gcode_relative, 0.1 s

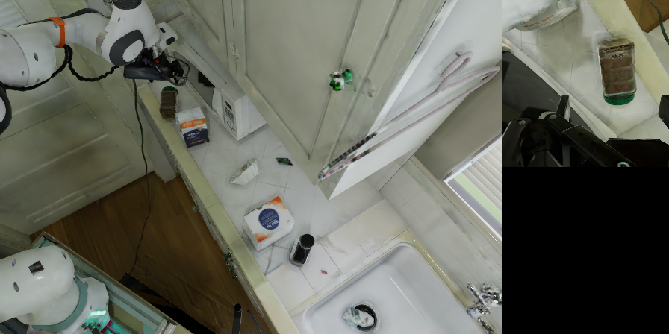R 697 207 220, 12 4 -99, -40 92 -1, 83. Camera 182 -440 1084, 39 23 -89, 50 -87 0

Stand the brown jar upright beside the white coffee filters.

G91 G1 X4.2 Y12.9 Z-16.7 A0.1 B0.4 C2.2 S82.1
